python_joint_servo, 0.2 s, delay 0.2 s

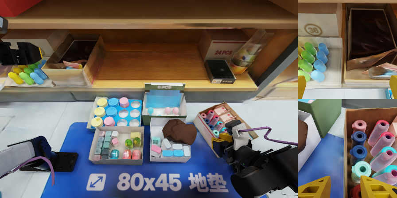R joints 111 55 22 -53 55 85, 84 -243 91, 75 33 -57, 41 -91 1, 30. L joints 19 52 64 -47 15 9, 274 450 314, 84 2 -54, 3 -100 1, 93. Camera -99 13 559, 61 2 -79, 3 -100 0
right.servo_j([1.936, 0.960, 0.379, -0.924, 0.954, 1.480])
right.gripper.move(0.030)
left.servo_j([0.334, 0.902, 1.123, -0.817, 0.262, 0.163])
left.gripper.move(0.093)

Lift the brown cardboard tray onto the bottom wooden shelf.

right.servo_j([1.938, 0.977, 0.344, -0.863, 0.950, 1.487])
right.gripper.move(0.000)
